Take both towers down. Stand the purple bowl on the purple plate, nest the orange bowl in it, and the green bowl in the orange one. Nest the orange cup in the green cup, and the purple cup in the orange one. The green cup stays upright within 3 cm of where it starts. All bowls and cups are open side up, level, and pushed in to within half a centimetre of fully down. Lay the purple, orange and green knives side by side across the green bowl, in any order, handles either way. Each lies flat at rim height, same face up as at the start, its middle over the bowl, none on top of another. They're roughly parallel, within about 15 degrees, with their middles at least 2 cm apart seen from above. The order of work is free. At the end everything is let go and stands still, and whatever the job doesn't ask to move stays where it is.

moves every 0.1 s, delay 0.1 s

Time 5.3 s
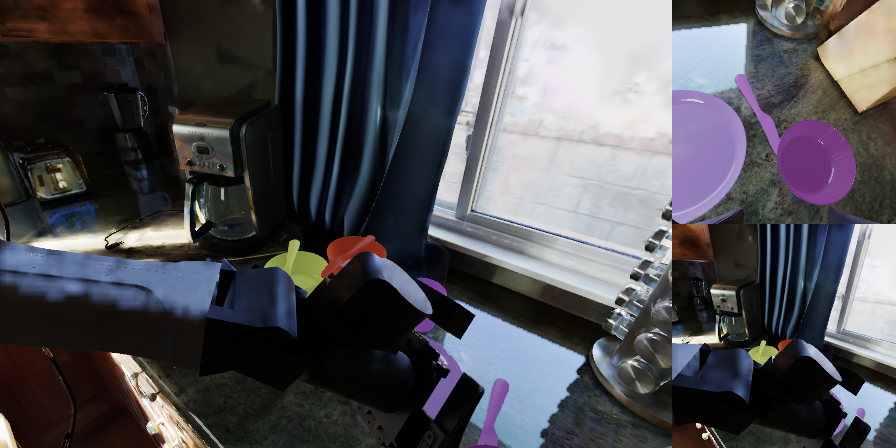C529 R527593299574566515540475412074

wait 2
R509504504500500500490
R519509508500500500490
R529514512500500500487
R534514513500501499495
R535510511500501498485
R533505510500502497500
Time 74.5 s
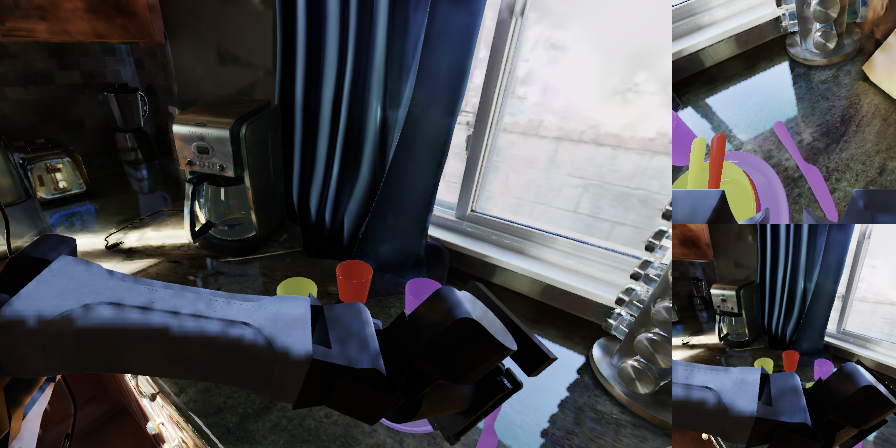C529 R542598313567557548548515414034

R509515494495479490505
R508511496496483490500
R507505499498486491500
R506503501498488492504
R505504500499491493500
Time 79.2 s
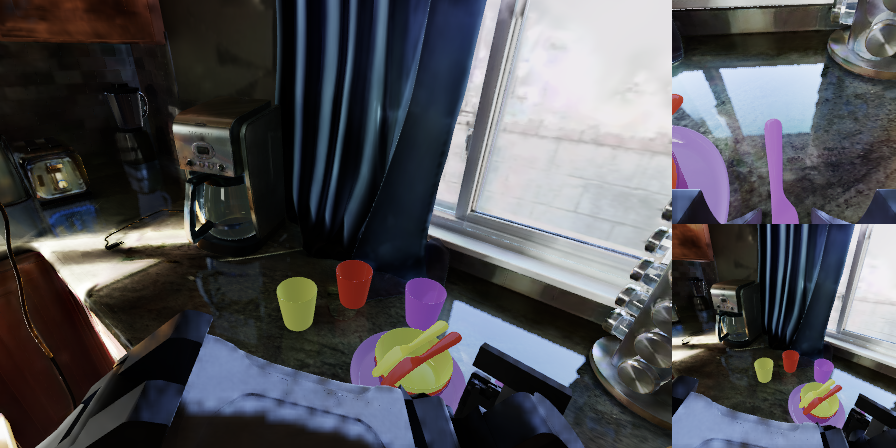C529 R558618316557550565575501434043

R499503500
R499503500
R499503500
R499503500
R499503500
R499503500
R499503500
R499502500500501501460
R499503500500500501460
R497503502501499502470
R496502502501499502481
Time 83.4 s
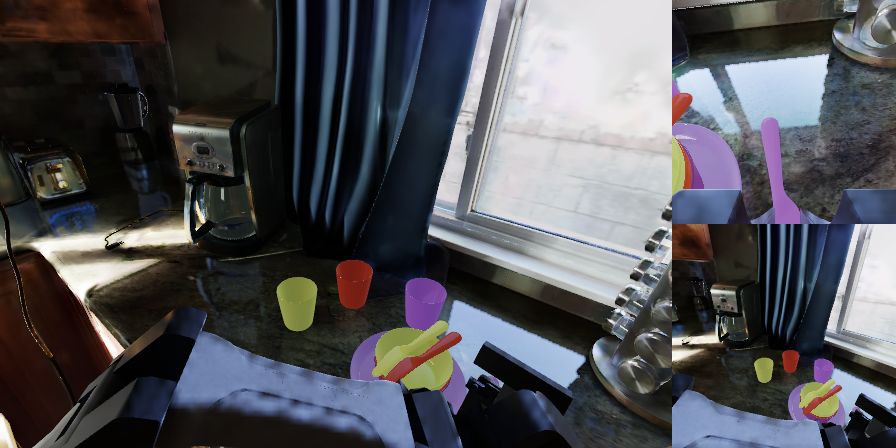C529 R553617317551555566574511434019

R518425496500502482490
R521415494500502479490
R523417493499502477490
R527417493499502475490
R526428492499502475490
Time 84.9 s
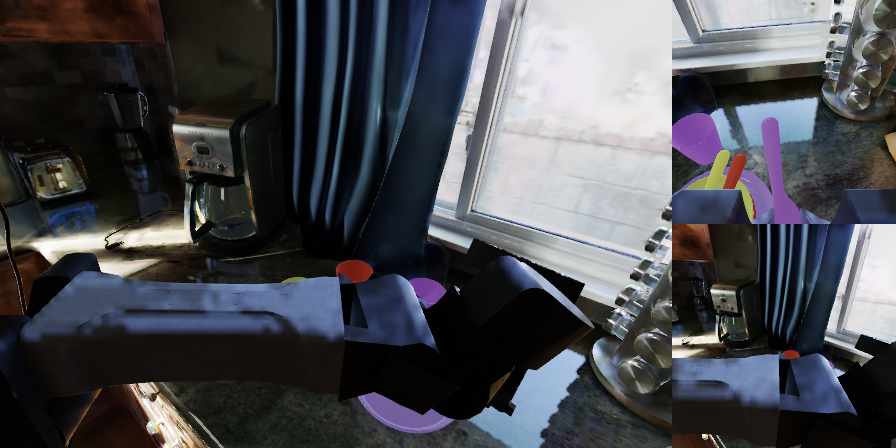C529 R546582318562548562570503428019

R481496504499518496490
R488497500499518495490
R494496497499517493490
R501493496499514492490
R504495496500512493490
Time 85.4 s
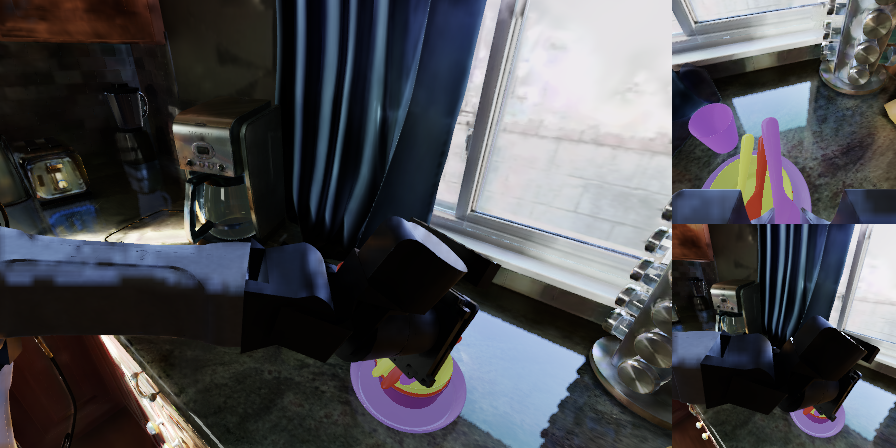C529 R531582321569552550557503418019

R507498497500511494490
R506502498500509495490
R506504499500508495490
R506503499500507495490
R506501499500507495490
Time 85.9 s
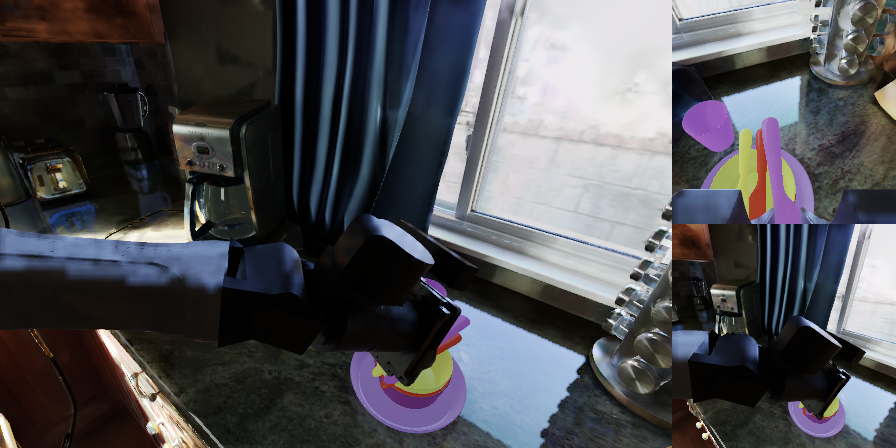C529 R529585321572554544551503414019

R507499499500506494490
R507497500500506494490
R509496500500505494490
R510495499500504494490
R511494498500503494490
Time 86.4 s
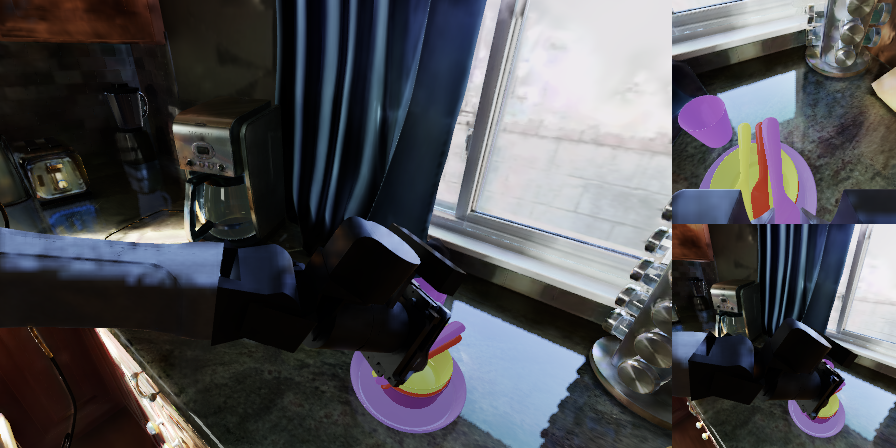C529 R527586322573555541548502412019

R511494498500503494490
R511495498501503494490
R511494498501502494490
R510495499501502494490
R507496499500501495490
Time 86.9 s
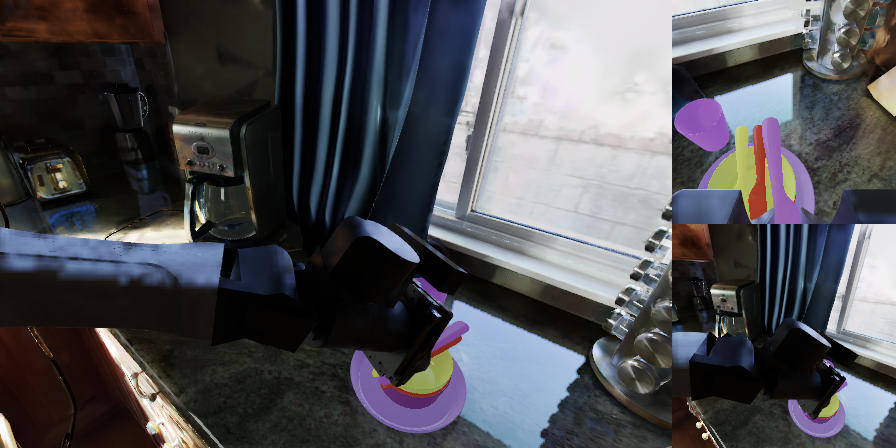C529 R529585321575553540546501411019

R505498499500501497490
R503498500
R501498500
hold
hold
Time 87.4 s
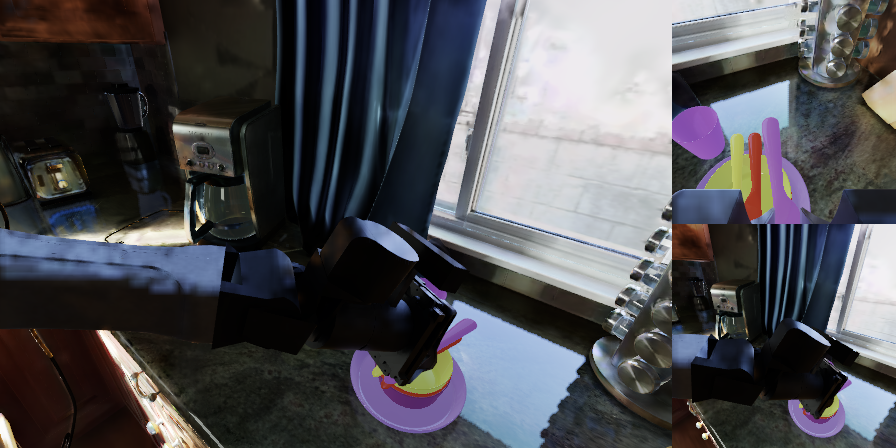C529 R530585321577550539545500411019

hold
R503510504500501500490
R507520507500503500490
R509528510500504500490
R510533511500504501490
R511532509500504502490
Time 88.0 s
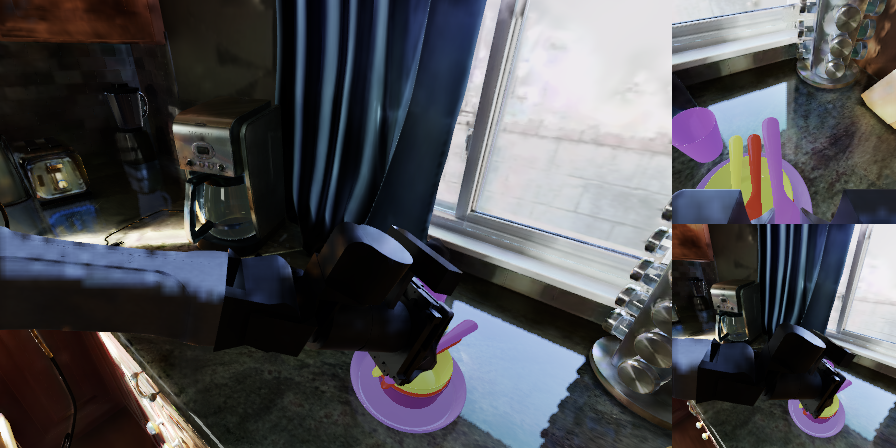C529 R531587323579548538543499410019

R511533506500504503490
R508531503499503503490
R506529502499502503490
R505527503
R504526503
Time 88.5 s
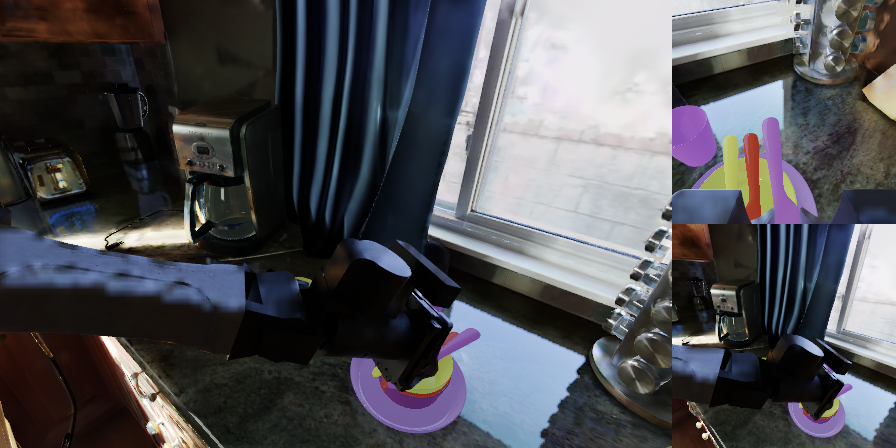C529 R533593324580548535540499408019

R503527503500500503490
R502529503499500503490
R502529503499500504490
R502527503499500504490
R502523503499500504490
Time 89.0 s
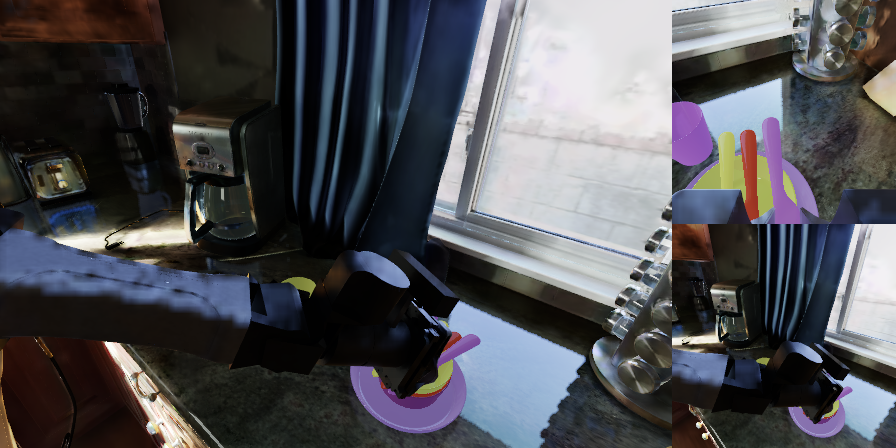C529 R534596324581548534540499408019

R501521503499500503490
R501520503499500504490
R501520502499500504490
R500520502499500504490
R500518502499500504490
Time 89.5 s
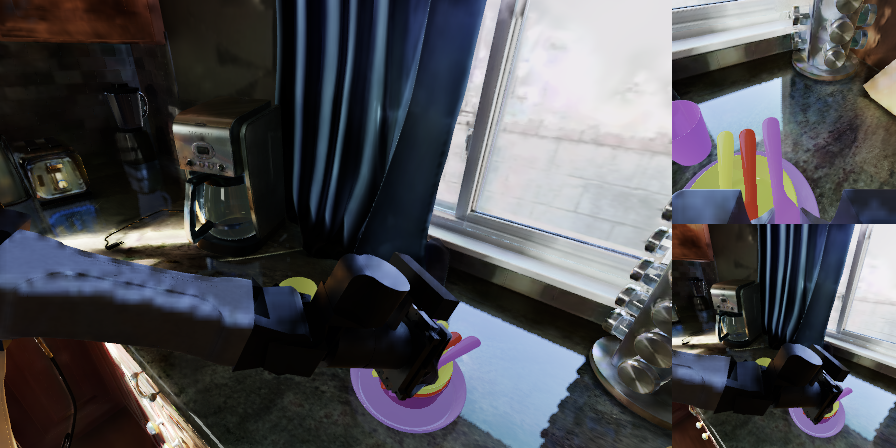C529 R534598325580549534540499408019

R499512501500500503514
R500504500500500501509
R500500500500500500509
R500500500500500500495
hold
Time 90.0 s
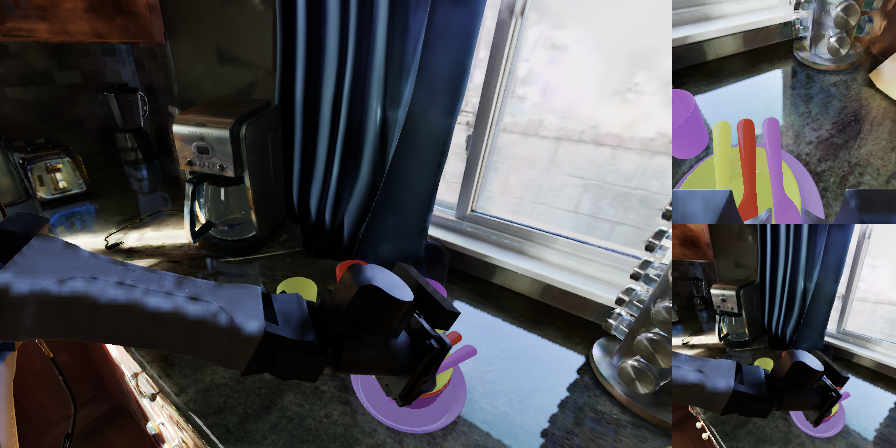C529 R534601325579551534540499408027

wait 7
R499484500500499499500
R499469500501500498500
R492463512501500500500
R487457524501500502500
R485461526
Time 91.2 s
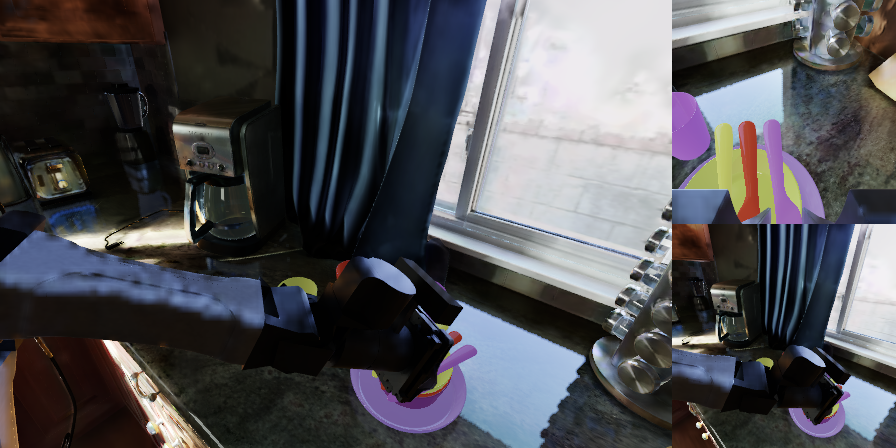C529 R534598328579552534539500408027

R479470530501500503506
R475481527501501505506
R473486528501502506500
R479483521501502504500
R481480523502503502500
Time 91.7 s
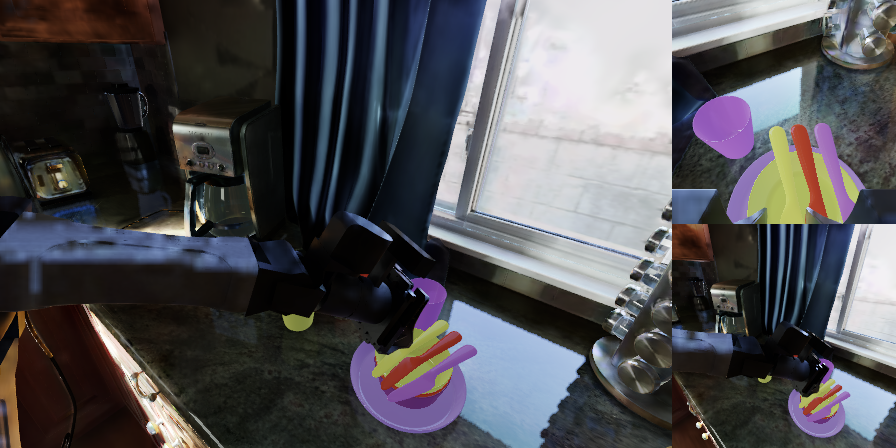C529 R525596343574557536542503410033

R481479525502503502500
R479480530502503503500
R483481524502503502500
R482485525502503503506
R483491524501503504506
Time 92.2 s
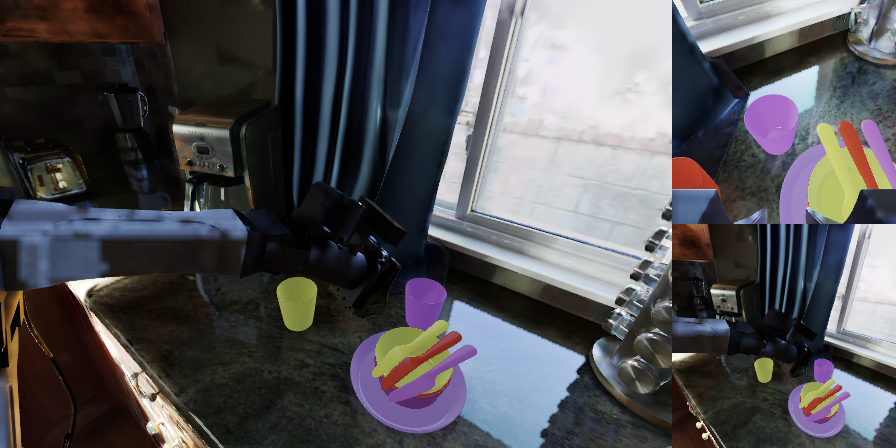C529 R518592356572558538542506410034

R483493524500503505500
R484496524500503505500
R485498520500502505500
R488500513499503505500
R492499509499503504500
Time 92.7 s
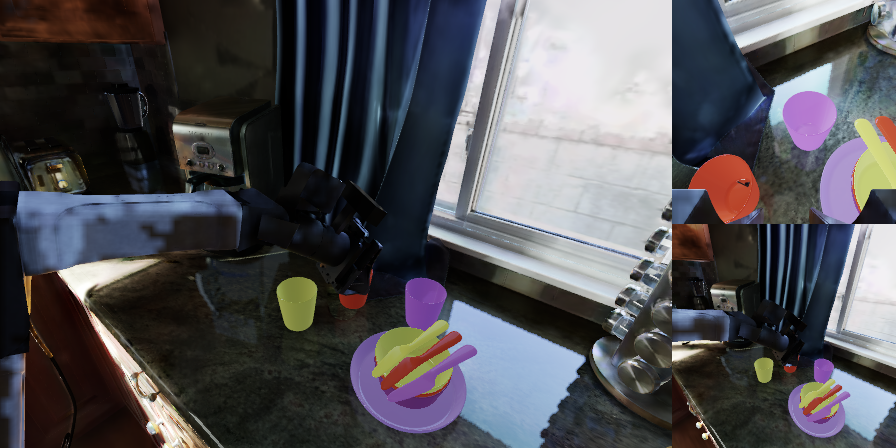C529 R511591366570561538541509409039

R494497507499503503500
R495496506499502502500
R495496506
R496496505
R495496506500501502500
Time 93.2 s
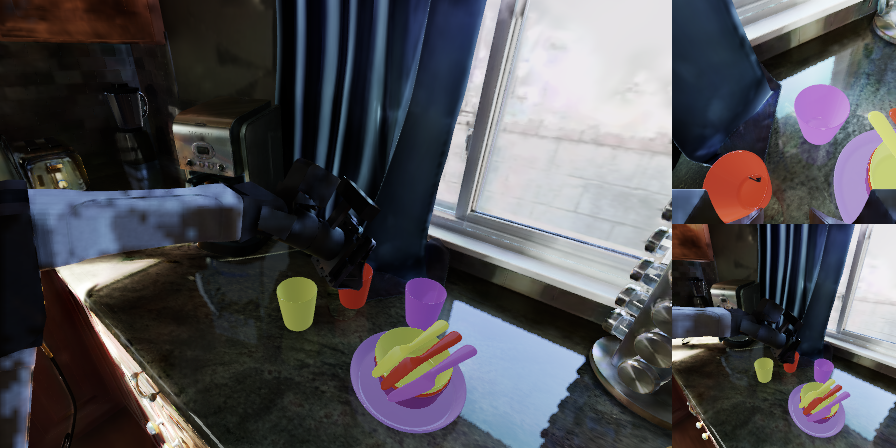C529 R509592369569562537540510409039

R496496506
R497495504
R499495501
R499495499
R500495499
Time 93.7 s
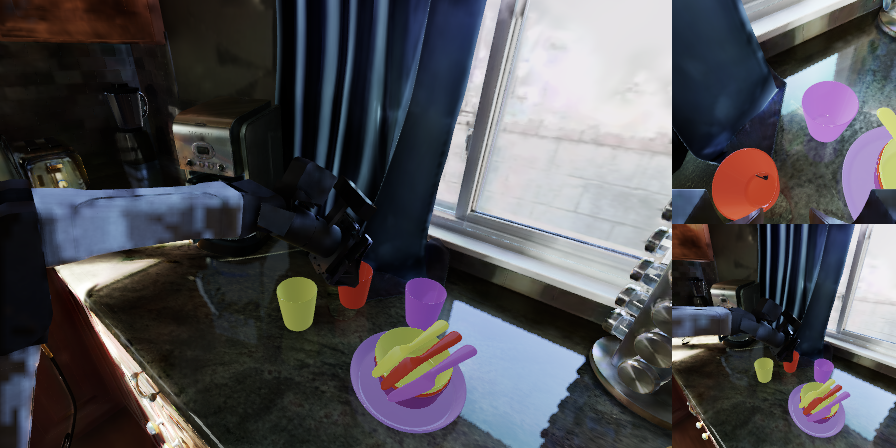C529 R508592371569563537539511409039

R500494499
R500495499
R500495499
R500498499
hold
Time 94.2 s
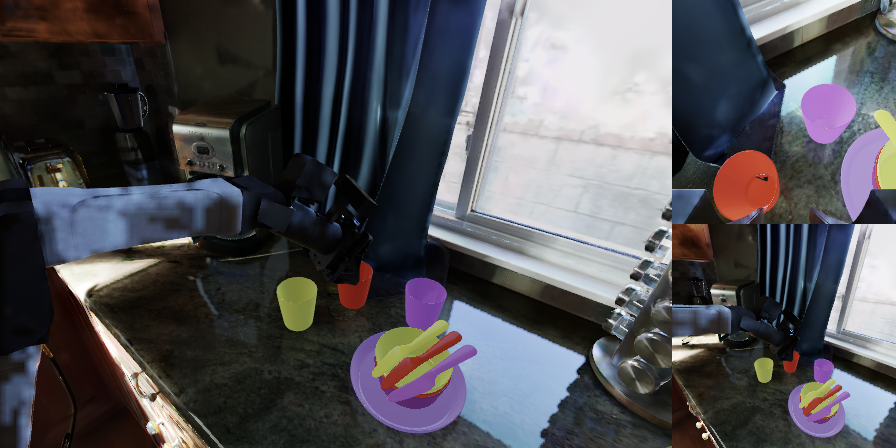C529 R508590371569563536539511408039

hold
hold
hold
hold
hold
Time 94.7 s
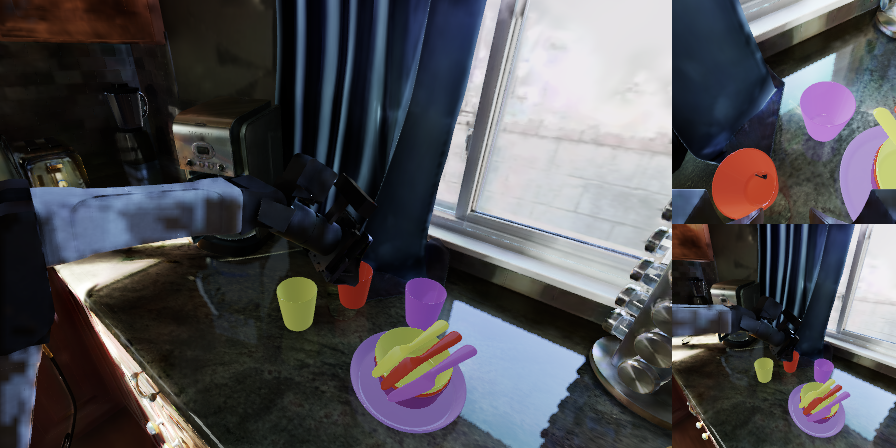C529 R508591371568563536539510408039

hold
R508501506
R515504513
R520509517500500500504
R518513515
R511512509
R506512505
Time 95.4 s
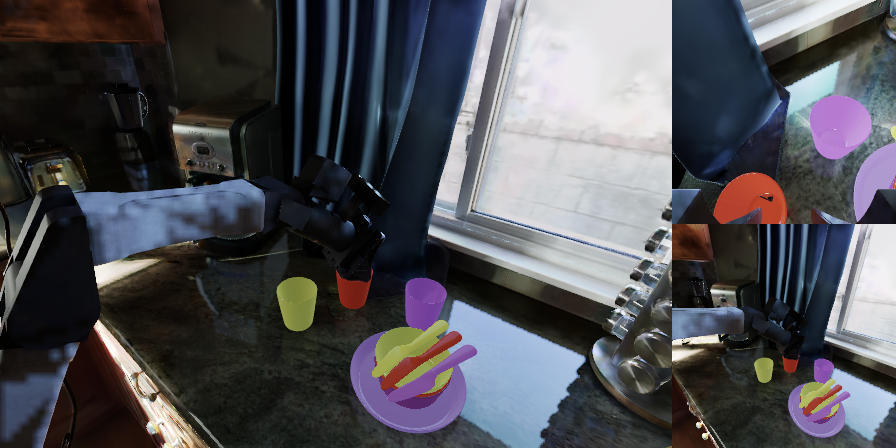C529 R515594377569563536539511408043

R503511503
R502510503
R502509503
R502509503
R502511503
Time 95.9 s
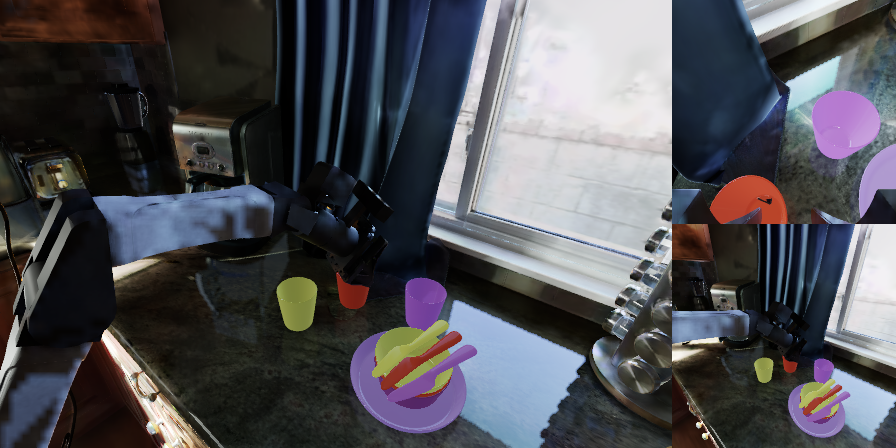C529 R515596377568564536539510408043

R501514503
R500517503
R499518502
R500513503
R500510503
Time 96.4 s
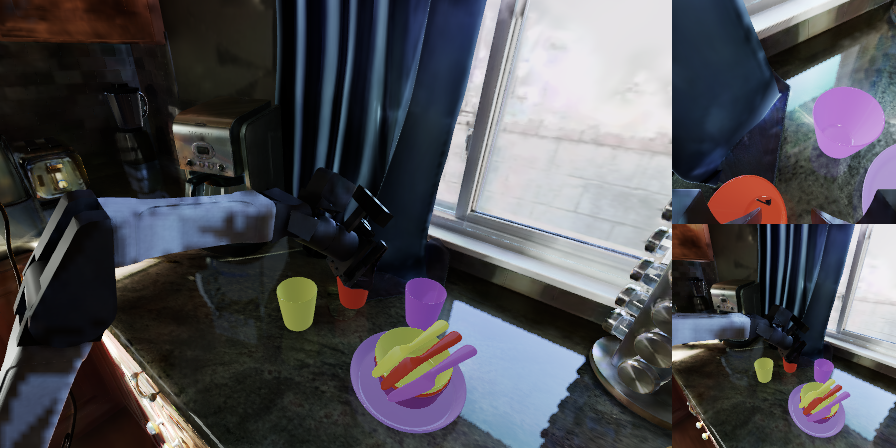C529 R515599378568564536539510408043

R501507502
R501507502
R500508501
R500508501
R499507501
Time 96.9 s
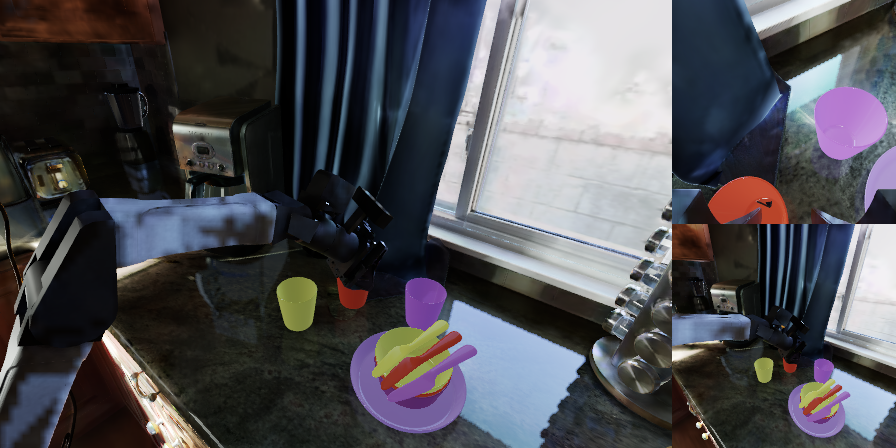C529 R516600378568564536539510408043

R500503501
hold
hold
hold
hold
